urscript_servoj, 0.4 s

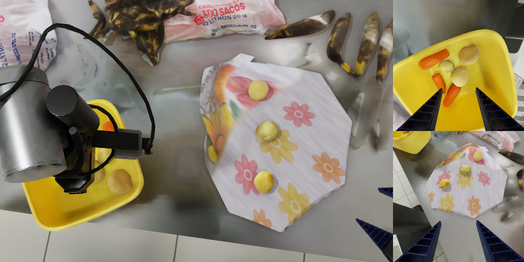R joints 52 -85 -69 -126 -128 65 -135, 285 -293 173, 35 57 -74, 85 -53 0, 61. L joints 64 140 87 -122 111 76 104, 304 183 113, 1 -5 -100, -99 -17 0, 58. Camera 207 -21 838, 24 3 -97, 13 -99 0
servoj([0.9055, -1.4884, -1.2029, -2.2020, -2.2424, 1.1380, -2.3496]) # right
rq_move(104) # right
servoj([1.1151, 2.4492, 1.5127, -2.1322, 1.9296, 1.3254, 1.8149]) # left
rq_move(112) # left

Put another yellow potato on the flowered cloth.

rq_move(101) # right
servoj([1.1901, 2.4331, 1.4463, -2.1692, 1.8292, 1.2651, 1.8111]) # left
rq_move(108) # left
